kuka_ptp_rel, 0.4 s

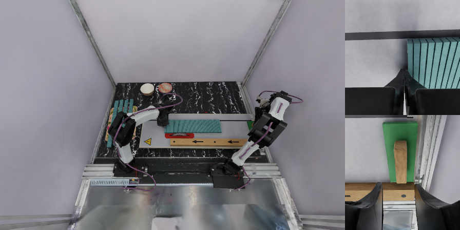R joints -39 106 92 -69 -6 -39, 270 -524 135, 17 0 -99, 2 -100 0, 47. L joints -38 102 70 -43 -12 -36, 288 103 63, 33 0 -94, 0 -100 0, 0. Camera -219 7 979, 54 3 -84, 3 -100 -2

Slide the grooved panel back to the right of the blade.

R: GRIP(47.5)
L: PTP_REL {A1 -7.45, A2 10.50, A3 14.00, A4 -5.79, A5 -1.95, A6 -7.01}
